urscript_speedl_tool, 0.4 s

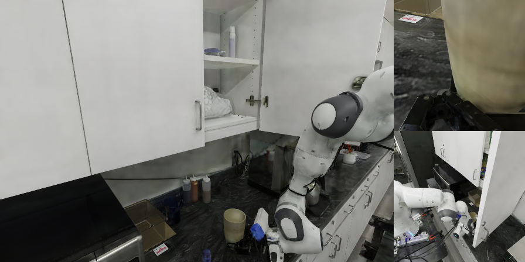R 136 654 701, -80 38 46, 49 -1 87, 75. Camera 685, -1 23 97, 100 2 0

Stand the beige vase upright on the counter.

speedl(in_tool([0.003, 0.002, 0.000, 0.02, 0.00, 0.00]), a=5)
rq_move(155)
